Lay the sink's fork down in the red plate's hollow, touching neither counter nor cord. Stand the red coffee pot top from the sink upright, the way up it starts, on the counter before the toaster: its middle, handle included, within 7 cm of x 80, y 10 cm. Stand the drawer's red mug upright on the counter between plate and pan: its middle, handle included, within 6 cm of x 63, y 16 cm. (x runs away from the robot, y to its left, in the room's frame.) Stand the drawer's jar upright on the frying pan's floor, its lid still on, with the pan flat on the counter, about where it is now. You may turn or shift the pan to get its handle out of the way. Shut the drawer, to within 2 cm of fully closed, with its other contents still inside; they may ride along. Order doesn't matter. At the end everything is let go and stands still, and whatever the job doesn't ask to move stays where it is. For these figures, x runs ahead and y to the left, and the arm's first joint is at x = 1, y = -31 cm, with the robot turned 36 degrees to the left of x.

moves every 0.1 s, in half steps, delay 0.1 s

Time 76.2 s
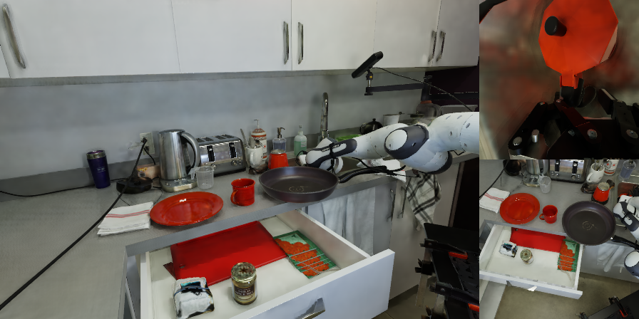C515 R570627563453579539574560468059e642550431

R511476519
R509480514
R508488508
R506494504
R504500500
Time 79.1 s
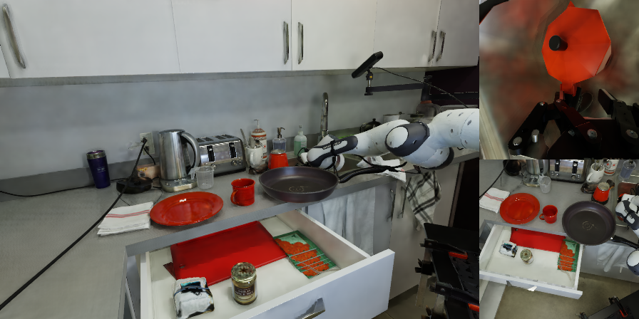C515 R574624565455579541576558470059e643547433

R519502487497490484500
R513504489497492488500
R507504488496492492500
R504506490496494494500
R504506492496494494500
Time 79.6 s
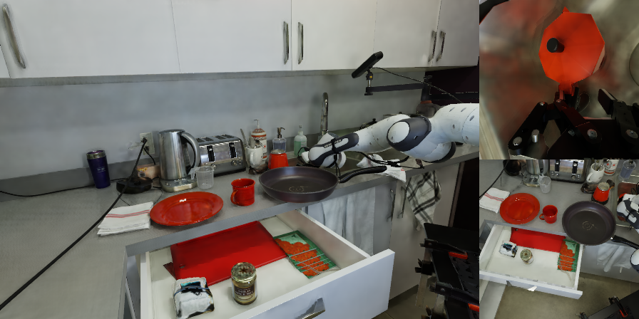C515 R577623565458582539580554473059e645542434

R504506492496494494500
R502504494
hold
hold
hold
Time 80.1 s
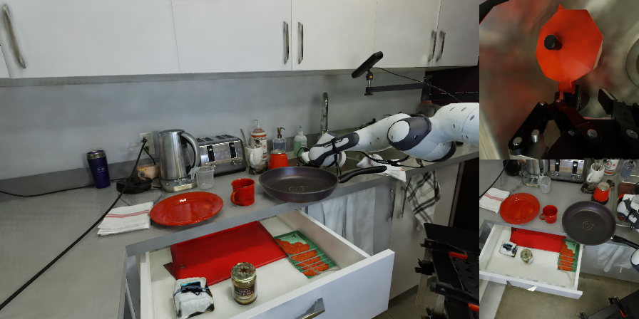C515 R578624564460584537582551474059e645542434

hold
R498498502
R498498504
R498498504
R498498504
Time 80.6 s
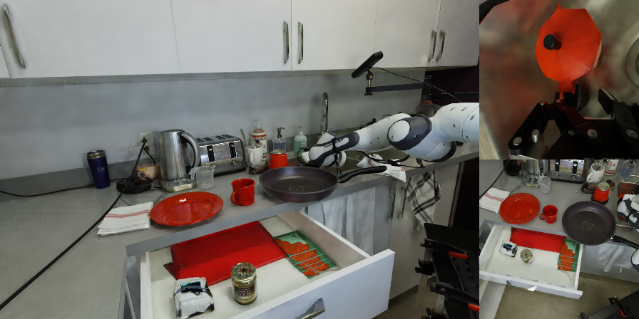C515 R578624563460584536582550474059e645542434

R498500504
hold
R498504502
R498504500
hold
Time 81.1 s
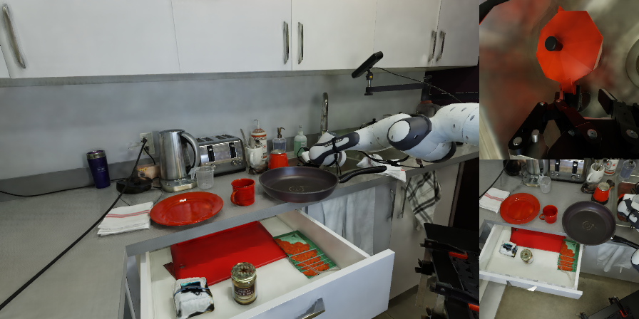C515 R578624564460584536582551474059e645542434

hold
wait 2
R500502502502498498500
R500504502502496494500
R510506500503490486500
R520506495503486480500
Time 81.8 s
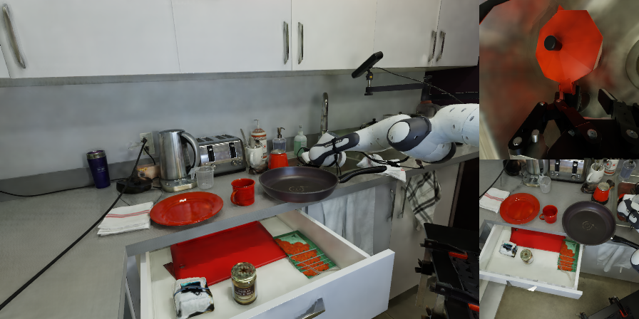C515 R578624564460584536583550475059e645543434

R530506493505482476500e506476504
R538506492503480472500
R545506488503480470500
R547504486501478470500
R547502486501478470500
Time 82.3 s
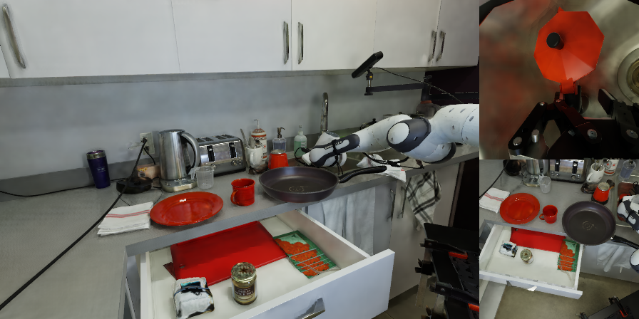C515 R581625564466587537591541488059e645543434

R551502486503478470500
R541500484501484474500
R531498483499488480500
R515494483499492486500
R503490484496496490500
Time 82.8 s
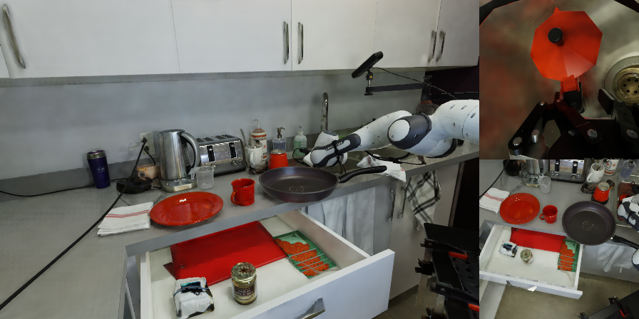C515 R585626564473589537596529500059e646540435

R503492484496498492500e510468506
R507492486496500494500e512470507
R509494486496502496500
R513498487494504498500
R513498487494506500500
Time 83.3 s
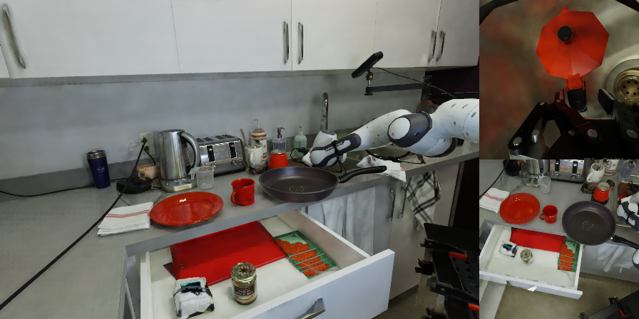C515 R584625564475589538597526504059e646538435

R511498486492506500500
R509498486494504500500
R505504484494502498500
R501512482494500498500
R497516482
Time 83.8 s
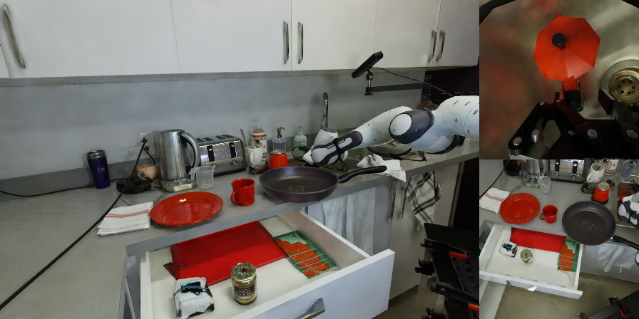C515 R586623564476590537597526501059e647536435

R497514488
R500508496
hold
R504498506
R502498506
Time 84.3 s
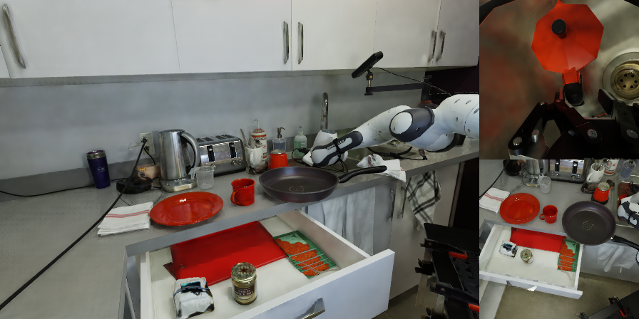C515 R585625561476591535597525500059e647535435

R502498504
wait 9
R492502504
R486504503
R486504503500500500460
R488508501500500500460
